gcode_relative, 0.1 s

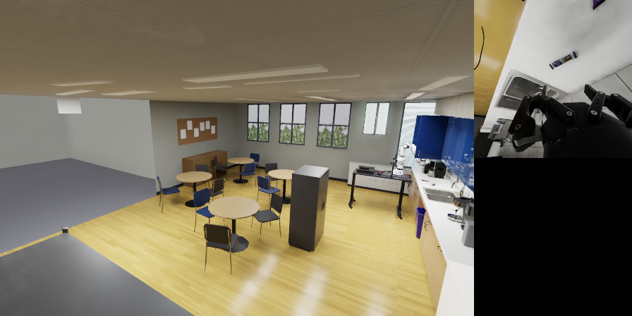R 496 -216 265, 31 -37 -88, 77 63 0, 87. Camera -350 -6208 1535, -54 82 -21, 83 55 0

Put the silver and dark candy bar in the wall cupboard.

G91 G1 X5.0 Y-3.4 Z-10.7 A-0.7 B-0.5 C-3.7 S87.2
